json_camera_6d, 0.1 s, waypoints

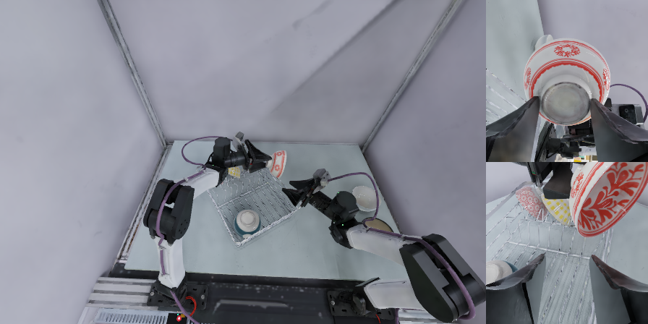R 174 91 747, -73 -56 39, 68 -51 53, 42. L 92 -5 797, 92 -20 32, 17 -52 -83, 50. Camera 830, -1 -65 -76
{"right": {"position": [0.174, 0.091, 0.747], "rotation": [0.096, -0.650, -0.754, 0.677, -0.513, 0.528], "gripper": 0.042}, "left": {"position": [0.092, -0.005, 0.797], "rotation": [-0.338, -0.827, 0.449, 0.175, -0.524, -0.833], "gripper": 0.050}}

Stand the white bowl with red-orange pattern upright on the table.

{"right": {"position": [0.158, 0.067, 0.722], "rotation": [0.152, -0.527, -0.836, 0.643, -0.589, 0.489], "gripper": 0.043}, "left": {"position": [0.079, -0.024, 0.773], "rotation": [-0.193, -0.741, 0.644, -0.030, -0.651, -0.758], "gripper": 0.010}}
